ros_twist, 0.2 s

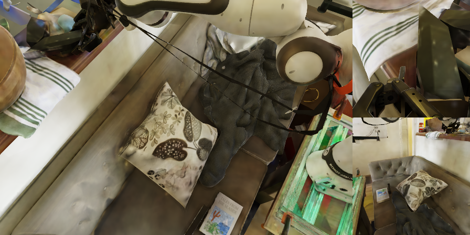R 899 234 640, 47 70 -54, 83 -56 -1, 70. Camera 340 496 1188, 25 -37 -89, -83 -55 0

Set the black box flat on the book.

twist: {linear: {x: 0.000, y: 0.000, z: 0.000}, angular: {x: 0.00, y: 0.00, z: 0.00}}
gripper: {position: 0.070}
